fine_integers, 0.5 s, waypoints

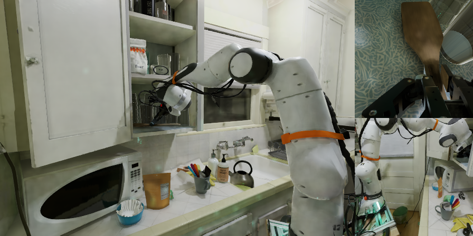R 717 -339 391, 73 -12 -67, 13 -94 32, 20. Camera 170 557 519, 39 -92 -9, -92 -39 0
71738,-33942,39112,26408,3704,11308,2039

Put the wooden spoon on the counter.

71089,-33474,40602,26493,3763,11365,19
